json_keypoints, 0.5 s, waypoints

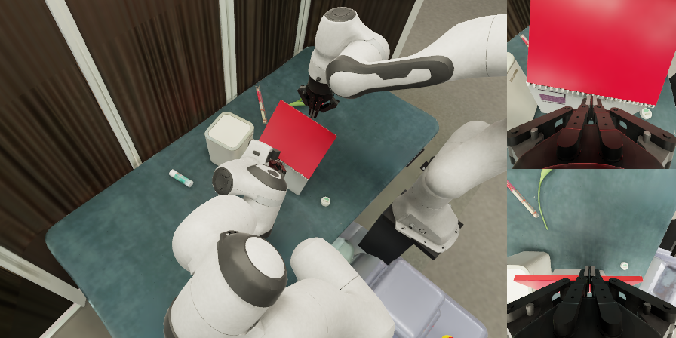R 398 -123 294, 1 4 -100, -96 -29 -2, 1. L 396 28 163, 12 -74 -67, -97 -24 10, 1. Camera 1 499 1107, 39 -36 -85, -68 -74 0
{"right": {"points": [396.8, -127.8, 414.2, 407.9, -119.6, 294.6, 387.6, -125.8, 294.1]}, "left": {"points": [382.1, 116.7, 242.4, 386.0, 25.7, 163.6, 406.5, 30.9, 161.6]}}

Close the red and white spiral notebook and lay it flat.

{"right": {"points": [402.3, -120.2, 392.9, 410.6, -113.3, 273.0, 391.4, -119.2, 273.0]}, "left": {"points": [385.0, 121.0, 233.0, 391.2, 30.5, 153.8, 410.5, 35.5, 152.1]}}
